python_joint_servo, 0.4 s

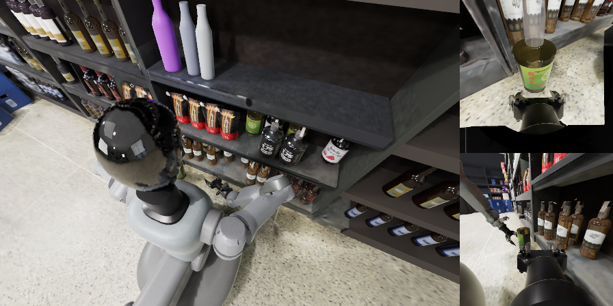R joints -170 -69 71 90 67 35 21, 387 143 249, 37 88 -30, 92 -39 0, 58. L joints 41 -27 55 -49 -65 -26 27, 345 486 47, 52 -37 -76, -58 -82 1, 92. Camera -107 -260 1367, 54 25 -80, 42 -91 0
right.servo_j([-2.970, -1.207, 1.231, 1.567, 1.164, 0.603, 0.373])
right.gripper.move(0.058)
left.servo_j([0.709, -0.474, 0.956, -0.862, -1.133, -0.450, 0.467])
left.gripper.move(0.092)

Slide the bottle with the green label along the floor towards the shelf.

left.servo_j([0.650, -0.505, 0.954, -0.915, -1.094, -0.360, 0.403])
left.gripper.move(0.093)
